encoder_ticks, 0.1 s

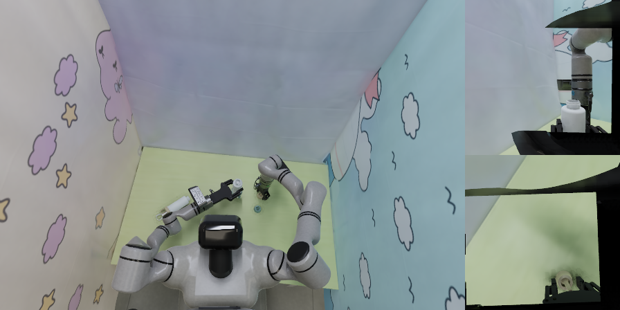R joints 56 98 -130 -51 -114 -74 -86, 377 -189 31, 0 0 -100, -87 -50 0, 42. L joints -16 -123 118 44 -152 -52 145, 370 -66 154, 50 -87 0, -87 -50 -1, 42. Camera -95 -13 1316, 47 -2 -88, -1 -100 2
2690,3160,571,1465,755,1205,1068,42,1870,647,3389,2550,317,1456,3695,42

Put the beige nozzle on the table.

2695,3110,587,1376,773,1147,1110,42,1870,647,3389,2550,317,1456,3695,0
